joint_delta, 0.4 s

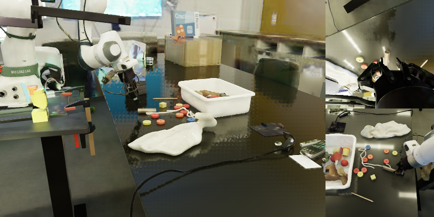R joints 49 43 -35 -147 -25 203 68, 468 86 65, 35 -9 -93, 32 95 2, 49. Camera 195 -1127 463, 30 90 -33, 95 -31 0

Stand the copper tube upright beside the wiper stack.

R455590543574518521511501
